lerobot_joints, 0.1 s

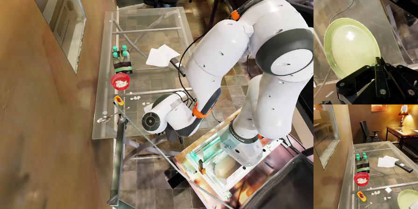R joints 48 11 6 -149 -46 141 61, 273 269 40, 25 -36 -90, -50 74 -44, 3. Camera -49 527 898, 44 -29 -85, -56 -83 0
{"j1.pos": 48.3, "j2.pos": 11.3, "j3.pos": 5.6, "j4.pos": -148.6, "j5.pos": -45.6, "j6.pos": 141.4, "j7.pos": 61.0, "grip.pos": 4}

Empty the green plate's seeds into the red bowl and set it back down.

{"j1.pos": 48.8, "j2.pos": 15.3, "j3.pos": 5.6, "j4.pos": -146.9, "j5.pos": -48.6, "j6.pos": 142.6, "j7.pos": 63.5, "grip.pos": 0}
